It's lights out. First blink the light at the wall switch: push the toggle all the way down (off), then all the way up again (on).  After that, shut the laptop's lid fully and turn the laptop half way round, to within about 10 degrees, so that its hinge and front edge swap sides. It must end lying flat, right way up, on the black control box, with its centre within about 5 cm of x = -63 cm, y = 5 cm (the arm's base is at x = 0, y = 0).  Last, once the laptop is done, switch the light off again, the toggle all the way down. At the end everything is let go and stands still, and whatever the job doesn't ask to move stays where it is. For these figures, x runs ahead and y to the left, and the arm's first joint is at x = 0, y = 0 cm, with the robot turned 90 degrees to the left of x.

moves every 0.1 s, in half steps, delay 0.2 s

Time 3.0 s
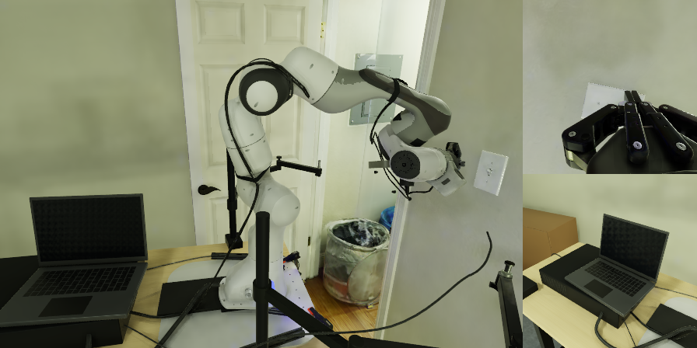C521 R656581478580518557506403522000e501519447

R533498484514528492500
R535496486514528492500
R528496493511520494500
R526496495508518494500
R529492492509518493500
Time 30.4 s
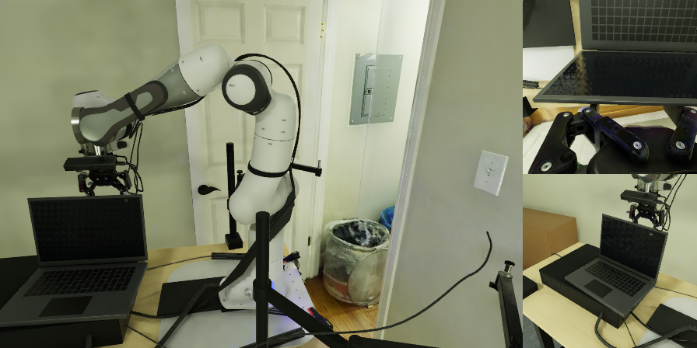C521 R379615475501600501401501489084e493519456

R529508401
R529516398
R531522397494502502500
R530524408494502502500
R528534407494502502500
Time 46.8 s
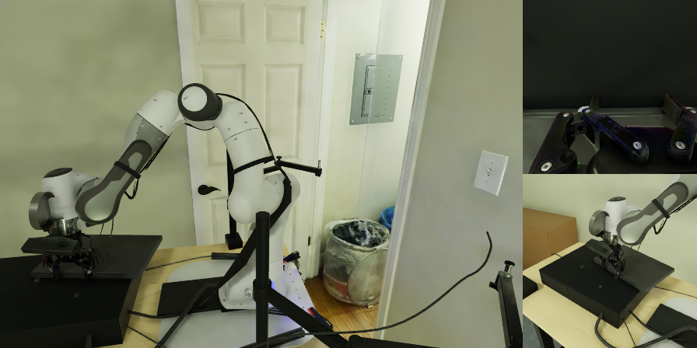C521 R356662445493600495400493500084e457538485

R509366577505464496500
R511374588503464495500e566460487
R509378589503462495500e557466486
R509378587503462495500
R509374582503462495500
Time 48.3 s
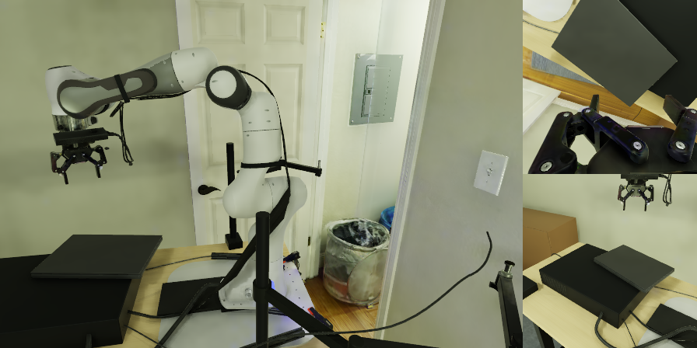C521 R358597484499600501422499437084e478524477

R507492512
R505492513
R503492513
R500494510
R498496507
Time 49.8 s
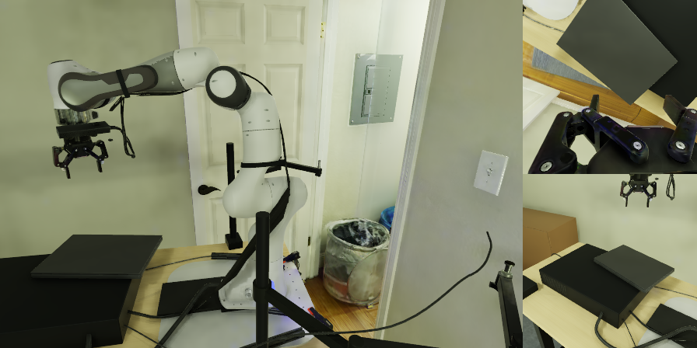C521 R358594486500600499424499435084e478525479

hold
R503504500e502500499
R505510503495500497500e498502504
R509520508488496494500e493506511
R513532513478492492500e489510521
R515544513465486492500e483516531
R517554512454482490500e477522538
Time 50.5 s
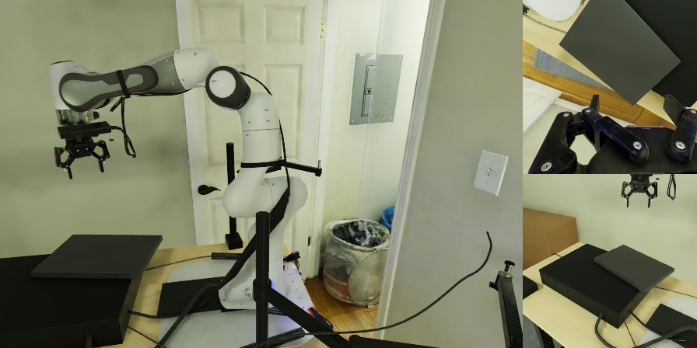C521 R360596487502600499424501436084e478525480

R517560512447478491500e470526546
R516566510439476494500e463534550
R512570506435474498500e458540553
R509572505430474501500e452544553
R507572505428474506500e447550552
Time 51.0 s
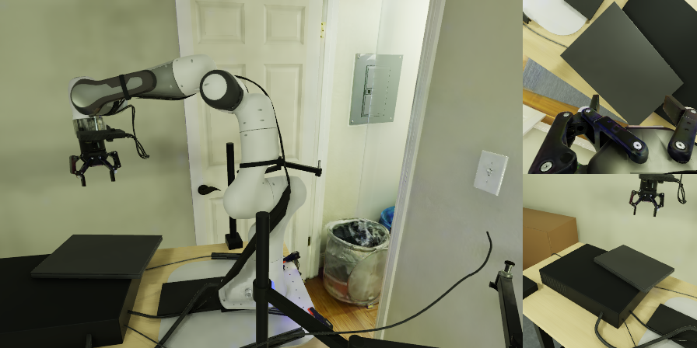C521 R365607492511596474430489429084e475528486

R501572507429476513500e443554550
R496572511429480520500e440558547
R490570516431484526500e439562542
R487566523436486532500e437564537
R482564529443490537500e437564529
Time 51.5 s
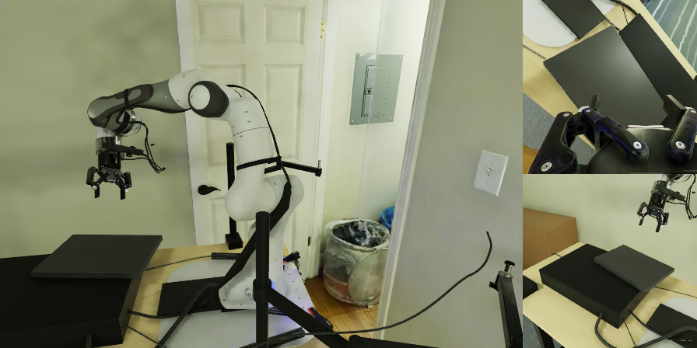C521 R370621495515577438442456431084e467536495

R476560534448494541500e437564524
R472556539456498545500e440564517
R469552545465500546500e441562513
R468548550474502548500e445558508
R468542553480502549500e448554502
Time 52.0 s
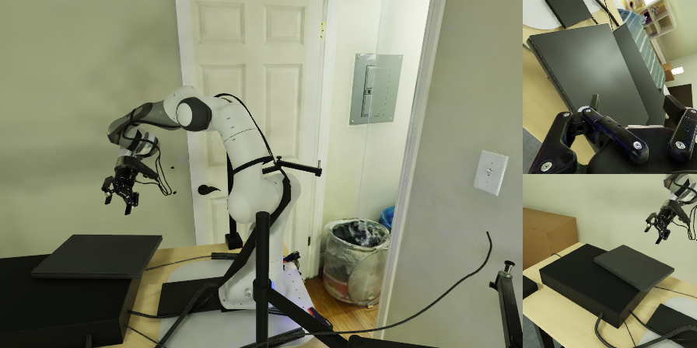C521 R371634501505553416458424450084e458546501

R468534553486502547500e453550499
R468530550492504545500e456546496
R469524547497504538500e462540494
R472520542500504533500e467534493
R474514535502502529500e475528494
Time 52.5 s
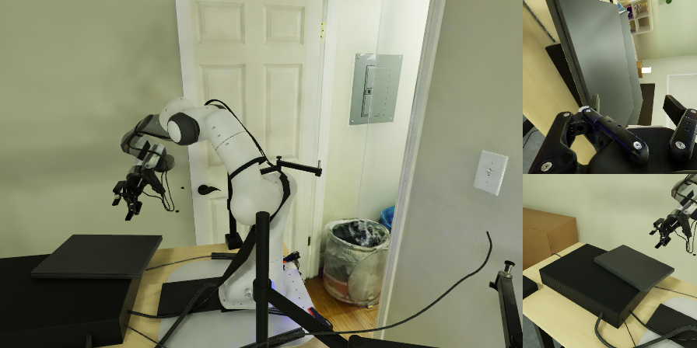C521 R369641508492541409480410461084e451554502

R477510528503502520500e481522495
R479506522504502515500e485516497
R481504518503504510500
R482502516502504509500
R484502515502504506500
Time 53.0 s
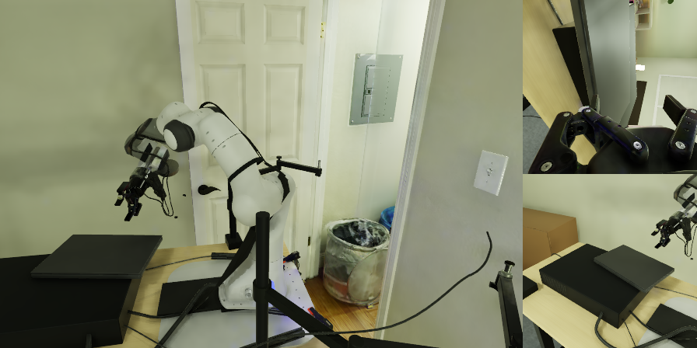C521 R368643512487540409491408461084e448557501

R484504515501504504500
R487504513
R492504509
R495504504
hold
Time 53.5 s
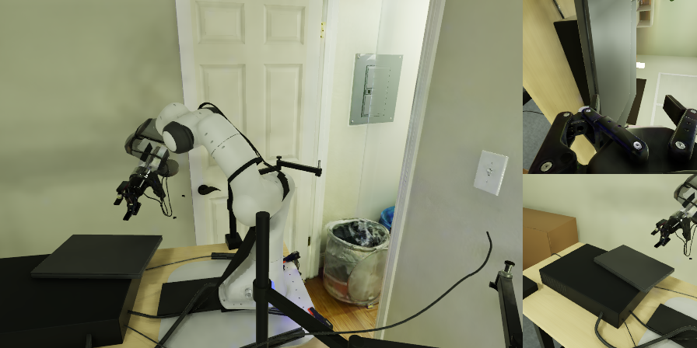C521 R366643513485540410493408461084e447558501

hold
hold
hold
hold
R502526499487502503480
R500556497472502507480
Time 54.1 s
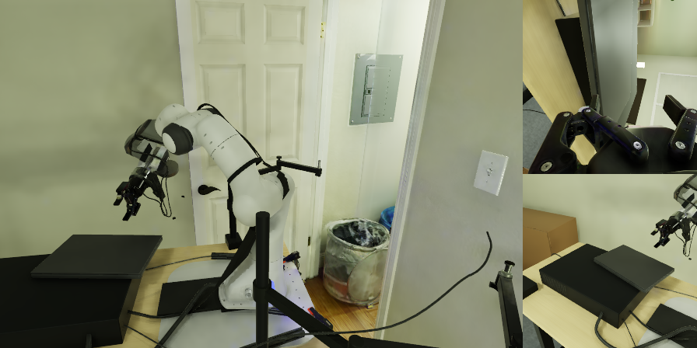C521 R365643514485540410493408461084e446560501

R500562497469502506483
R498582494462500507492
R493584488459500509500
R489566489463500508500
R486548475475500507500
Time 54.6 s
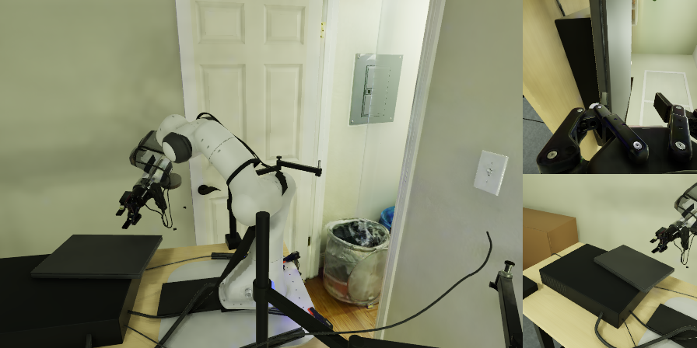C521 R366652512483526405495403475063e444568505

R484528470484500505500
R482510464492498503500
R482498464
R485498468497500502500
R488502471
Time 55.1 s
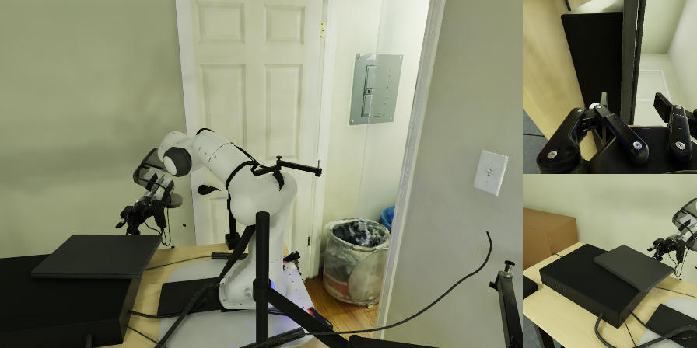C521 R365662506483512402497401489063e442581510

R491502479
R494504479
R493504478
R493504475
R492504473
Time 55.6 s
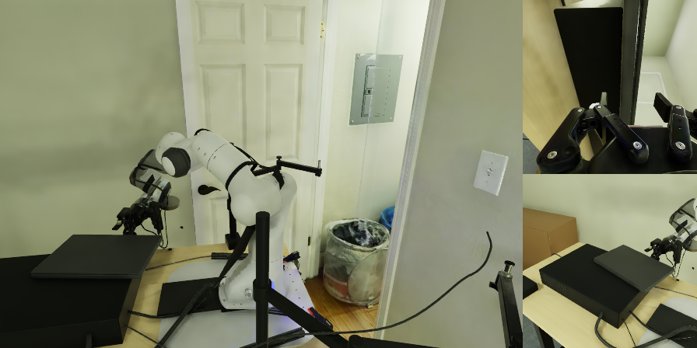C521 R364662503485510402498401490063e441581508

R493504478501504502460
R492502483503504500460
R493498488503506500460
R494498492502506499460
R494498492502506499460
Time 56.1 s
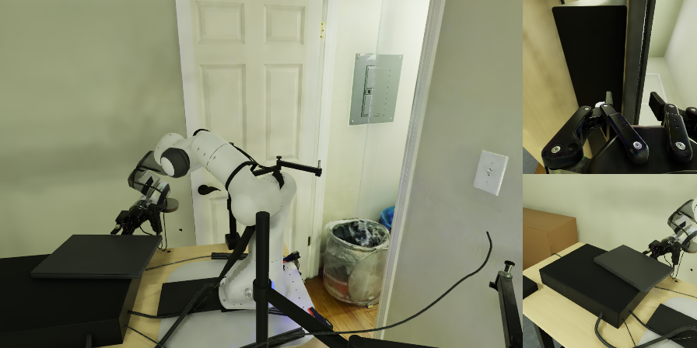C521 R364662500485510402499400491047e441581507

R494496492502506499467
R497498492502504499475
R497498492502504499475
R497498492500502497475
R497498492
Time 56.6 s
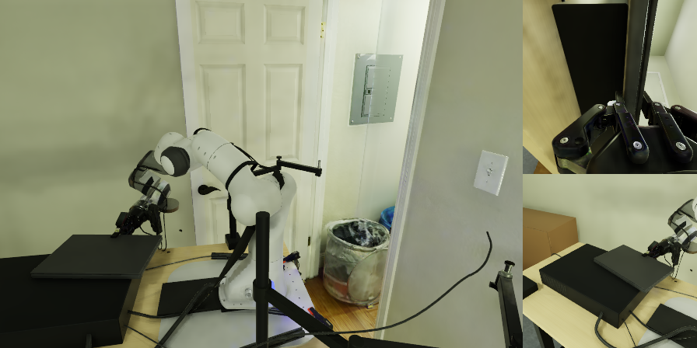C521 R363662500483510402499400490025e441580507

R497498492
R497498492
R497498492
R497498492
R497498492
R497498492
R497498492
R497498492
R497498492
R497498492
R497498492
R497474490500498500490
R497452487
R495426481516498500490
R496400475531498501490
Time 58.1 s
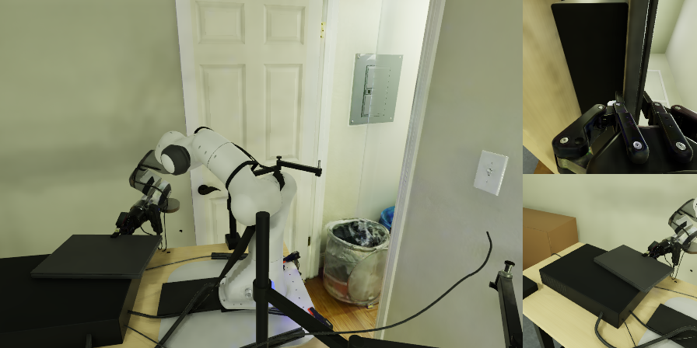C521 R363662500482510402499401490025e441577507

R497380464543496500490
R497368457552494498490
R499366447554492498490
R503372439553492496490
R507380434551492493490
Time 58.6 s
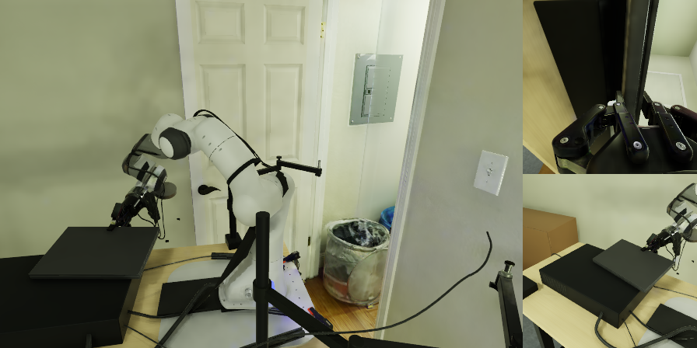C521 R362652498483530406499405470025e444561499

R511390430549492492490
R512398425548492490490e593390424
R511406420548492490490e598404434
R510414416548492490490
R509420411548492490490
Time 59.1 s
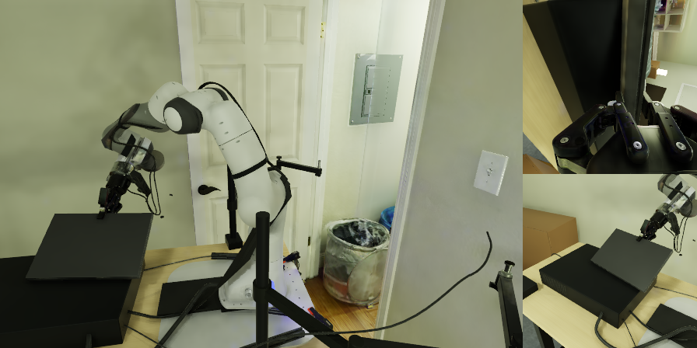C521 R361634489488560421498421439024e456538482

R507430408550492489490
R507436405550492489490
R506440404551492491490
R504444405551494491490
R502440405551496491490
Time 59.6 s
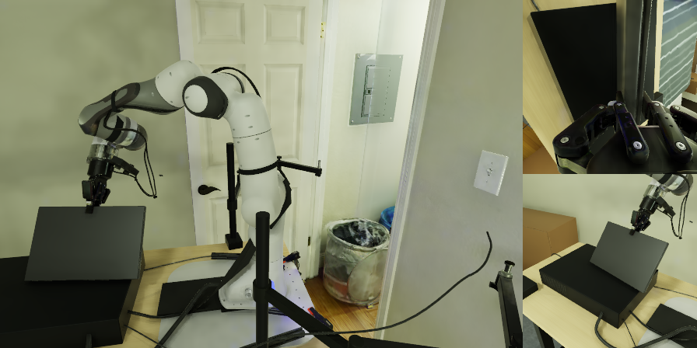C521 R362621475494583444498444417023e470526471

R502434405551498493490
R497426406549500495490
R497418408549502497490
R496428442533504500490
R495434474520504502490
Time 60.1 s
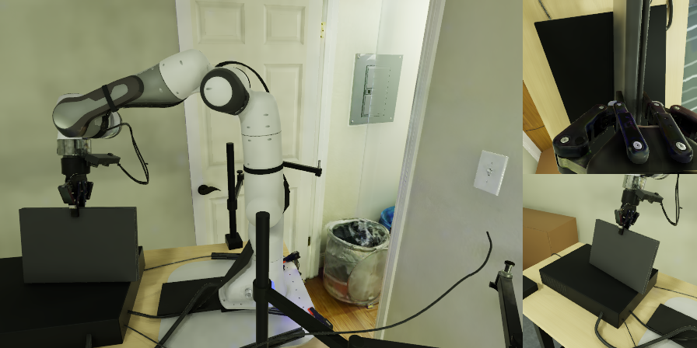C521 R363614457500597475499475403023e478522463

R491436505507506502490
R489438521502506503490
R489438524502506503490
R489438521502506503490
R490438520
